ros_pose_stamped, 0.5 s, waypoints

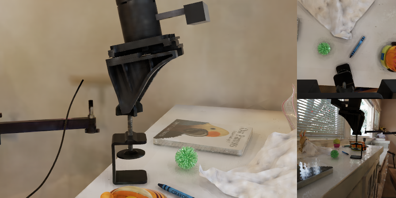R 387 95 127, 20 -7 -98, -22 -98 2, 36. Camera 421 -465 253, 0 98 -21, 100 0 0
pose: {position: {x: 0.3872, y: 0.0952, z: 0.1268}, orientation: {x: 0.988, y: -0.109, z: 0.104, w: 0.023}}
gripper: {position: 0.0358}

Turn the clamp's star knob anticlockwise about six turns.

pose: {position: {x: 0.3919, y: 0.0973, z: 0.1280}, orientation: {x: 0.936, y: 0.334, z: 0.101, w: -0.037}}
gripper: {position: 0.0356}
